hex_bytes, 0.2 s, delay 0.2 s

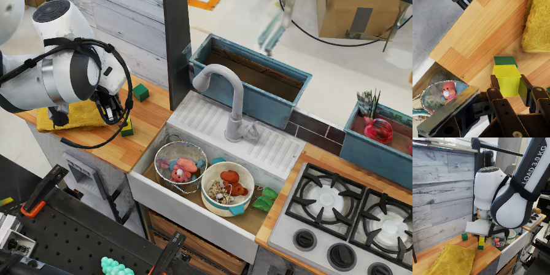R -199 888 641, 19 98 4, -24 0 97, 29. Camera 949, 0 83 55, 100 0 0

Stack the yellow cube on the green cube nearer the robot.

800800800800800800FED
